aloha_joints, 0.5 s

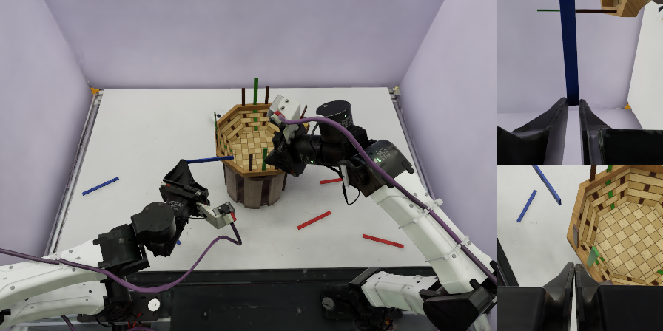R joints 34 69 79 -42 -25 -13, 241 -64 329, 41 78 -46, 88 -47 0, 0. L joints -67 49 34 9 -46 83, 240 121 295, 93 -35 -7, -8 -1 -100, 10. Camera -169 -10 927, 55 -1 -84, -1 -100 1
[-1.161, 0.855, 0.587, 0.149, -0.796, 1.440, 0.11, 0.585, 1.199, 1.386, -0.732, -0.438, -0.231, 0.00]

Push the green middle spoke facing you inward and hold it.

[-1.154, 0.970, 0.520, 0.444, -0.799, 1.553, 0.00, 0.585, 1.199, 1.386, -0.732, -0.438, -0.231, 0.00]
